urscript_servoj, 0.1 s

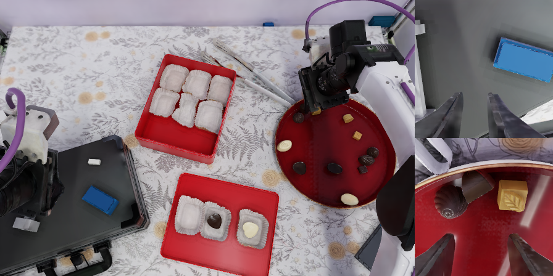R joints 2 130 112 -56 -4 -12, 476 -284 62, 28 8 -96, 25 -97 -1, 41. L joints -11 70 75 -64 2 4, 259 256 229, 51 -13 -85, -25 -97 -1, 17. Camera 146 -1 755, 34 -2 -94, -3 -100 1
servoj([0.0294, 2.2756, 1.9488, -0.9713, -0.0716, -0.2078]) # right
rq_move(137) # right
servoj([-0.1835, 1.2172, 1.3159, -1.1235, 0.0368, 0.0705]) # left
rq_move(206) # left

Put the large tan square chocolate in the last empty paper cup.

servoj([-0.0029, 2.3074, 1.9939, -0.9845, -0.0681, -0.1971]) # right
rq_move(140) # right
rq_move(204) # left
